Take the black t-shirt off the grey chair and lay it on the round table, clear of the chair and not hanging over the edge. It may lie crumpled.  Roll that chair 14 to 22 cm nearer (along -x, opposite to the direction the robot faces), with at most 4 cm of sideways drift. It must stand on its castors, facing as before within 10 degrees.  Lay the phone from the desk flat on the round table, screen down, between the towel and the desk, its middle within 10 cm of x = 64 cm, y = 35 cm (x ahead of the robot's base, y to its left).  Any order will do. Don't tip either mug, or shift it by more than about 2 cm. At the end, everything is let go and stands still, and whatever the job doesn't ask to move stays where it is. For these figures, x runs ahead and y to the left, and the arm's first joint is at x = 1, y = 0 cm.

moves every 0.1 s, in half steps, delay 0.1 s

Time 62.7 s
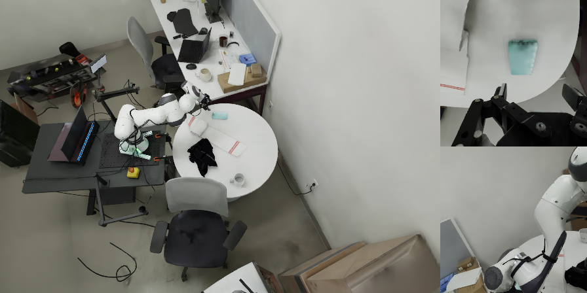C563 R482964581560580495510499599088e422844488

R496492483
R499490488
R500492493
R500494497
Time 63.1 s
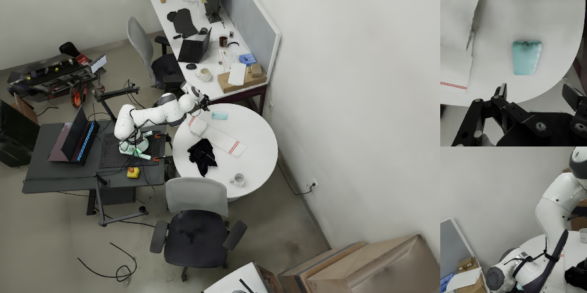C563 R482963579560579494509500600088e422843488

hold
hold
R501504504
R501504504
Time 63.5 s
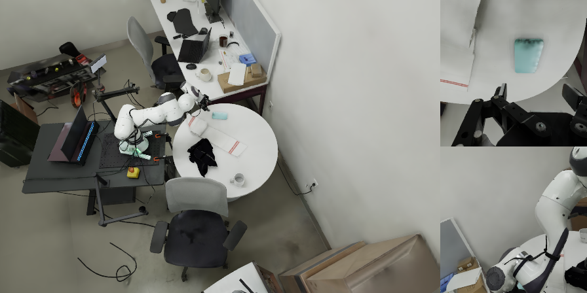C563 R482962578561579494510500600088e422841488

R499504506
R500504507
R500504507
R501504504
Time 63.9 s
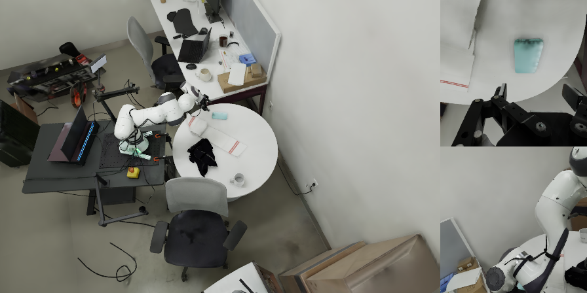C563 R481962578561579494510500600088e422842488

R502502503
R504502502
R504502502
R504502502
R502502503
R501502504
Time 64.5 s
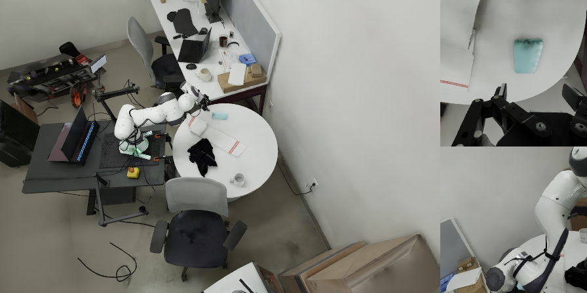C563 R482962578561579494510500599088e422842488

R500504503
R500504503
R500504503
R500504503
